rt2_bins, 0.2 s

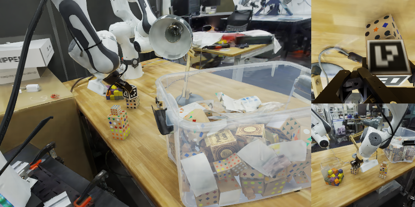R 623 137 101, 59 -14 -79, 22 97 0, 56. Camera -10 -472 490, 72 51 -48, 54 -84 -7

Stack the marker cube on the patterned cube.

0 128 128 128 128 128 129 207
